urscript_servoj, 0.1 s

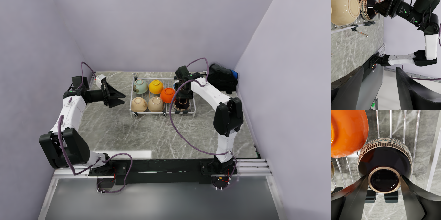R joints 26 114 99 -54 10 24, 398 -124 118, 40 0 -92, 1 -100 1, 55. L joints 13 83 67 -43 69 -26, 307 215 252, 40 -87 -30, 2 -32 95, 54. Camera -123 9 855, 51 -2 -86, -2 -100 2
servoj([0.4576, 1.9912, 1.7304, -0.9501, 0.1771, 0.4134]) # right
rq_move(93) # right
servoj([0.2312, 1.4559, 1.1726, -0.7529, 1.2124, -0.4591]) # left
rq_move(94) # left

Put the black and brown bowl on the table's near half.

servoj([0.4525, 2.0033, 1.8655, -1.0712, 0.1672, 0.4111]) # right
rq_move(142) # right
servoj([0.1643, 1.4164, 0.9791, -0.2775, 1.1653, -0.7977]) # left
rq_move(95) # left
